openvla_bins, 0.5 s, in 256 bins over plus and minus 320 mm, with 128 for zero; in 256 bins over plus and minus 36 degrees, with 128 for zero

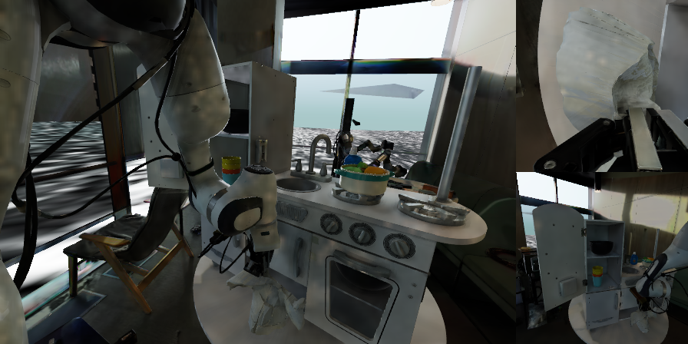R 10 307 626, 3 92 39, 57 -34 75, 11. Camera 660, 3 -97 -24

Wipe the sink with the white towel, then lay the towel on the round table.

120 157 125 128 128 128 0
